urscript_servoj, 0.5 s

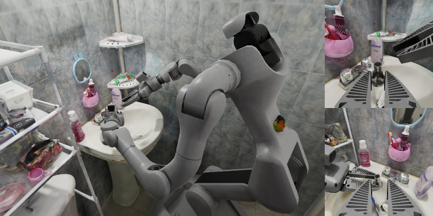R joints -31 -25 -27 -123 31 -66 10, 583 67 165, 56 62 -55, 74 -67 0, 42. L joints 56 23 1 -108 -11 28 -36, 610 115 98, 71 -60 -37, -64 -77 0, 37. Base. Camera -209 632 775, 55 -62 -56, -75 -66 0
servoj([-0.5422, -0.4411, -0.4648, -2.1424, 0.5424, -1.1600, 0.1724]) # right
rq_move(165) # right
servoj([0.9807, 0.4064, 0.0126, -1.8860, -0.1882, 0.4865, -0.6343]) # left
rq_move(177) # left
set_base([0.000, 0.000, 0.0000])

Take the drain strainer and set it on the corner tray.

servoj([0.9422, 0.4173, 0.0292, -1.8408, -0.1890, 0.4586, -0.6641]) # left
rq_move(188) # left
set_base([0.000, 0.000, 0.0001])
